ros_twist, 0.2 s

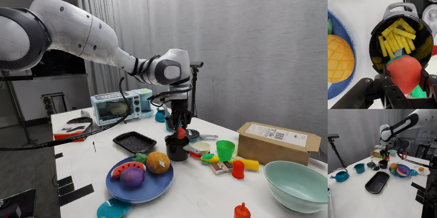R 757 35 127, -1 -1 -100, 100 6 -1, 41. Camera 353 -469 440, 52 80 -29, 83 -56 -5

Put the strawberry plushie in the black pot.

twist: {linear: {x: 0.025, y: -0.004, z: -0.064}, angular: {x: 0.00, y: 0.00, z: 0.00}}
gripper: {position: 0.002}
